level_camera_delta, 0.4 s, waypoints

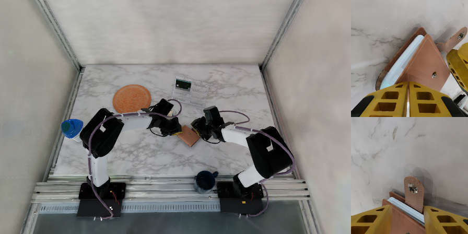R 108 922 475, -44 79 43, 59 62 -52, 30. L 28 923 453, 63 78 4, 77 -63 9, 0. Camera 954, 1 86 51, 100 -1 0

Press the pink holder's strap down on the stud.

R482482499503495509499 L501501504501499500500
